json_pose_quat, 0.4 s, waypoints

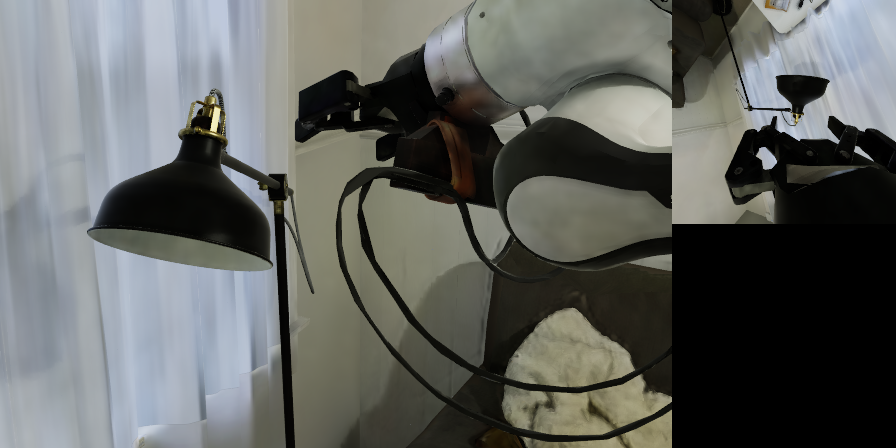R 587 -126 670, 82 -38 -43, 52 81 28, 88. Camera 254 562 801, 42 -87 -26, -90 -44 0
{"arm": {"position": [0.587, -0.126, 0.670], "rotation": [0.531, 0.309, 0.789, -0.030], "gripper": 0.088}}

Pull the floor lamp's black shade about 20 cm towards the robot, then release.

{"arm": {"position": [0.742, -0.193, 0.650], "rotation": [0.500, 0.329, 0.801, 0.006]}}
